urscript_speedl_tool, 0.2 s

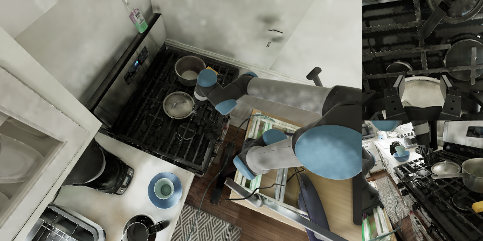R 92 839 476, -4 100 9, -48 6 -87, 50. Camera 967, 0 90 43, 100 0 0

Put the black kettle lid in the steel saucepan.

speedl(in_tool([0.108, 0.000, 0.023, 0.04, -0.09, 0.97]), a=5)
rq_move(104)
